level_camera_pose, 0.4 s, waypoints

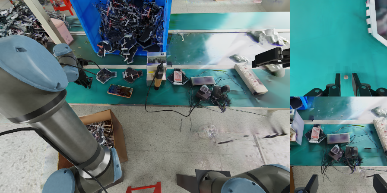R 374 311 285, 2 88 47, 100 -1 -3, 88. L -426 714 500, -1 100 0, 100 1 -1, 22. Camera 738, -3 87 50, 100 4 0
R594578321502588547600499497088 L394679375499600500600501499022

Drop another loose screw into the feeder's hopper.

L394681375500600500600500499022
